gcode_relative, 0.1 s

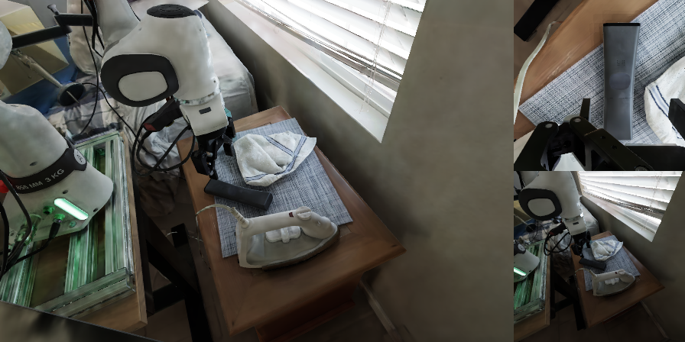R 326 -53 131, -1 1 -100, 73 69 0, 76. Camera 295 -503 582, 17 65 -75, 91 -38 -13

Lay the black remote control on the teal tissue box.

G91 G1 X-0.1 Y0.0 Z-3.2 A0.0 B0.0 C0.0 S76.3
